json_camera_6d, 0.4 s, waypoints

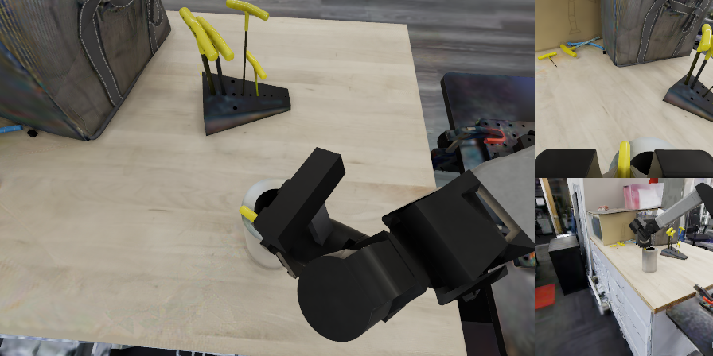R -6 62 428, -73 -31 61, 60 -72 35, 11. Camera 574, 1 -46 -89
{"arm": {"position": [-0.006, 0.062, 0.428], "rotation": [-0.332, -0.620, -0.711, 0.603, -0.719, 0.346], "gripper": 0.011}}

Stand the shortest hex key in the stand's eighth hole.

{"arm": {"position": [-0.002, 0.042, 0.392], "rotation": [-0.343, -0.620, -0.706, 0.608, -0.719, 0.337], "gripper": 0.000}}
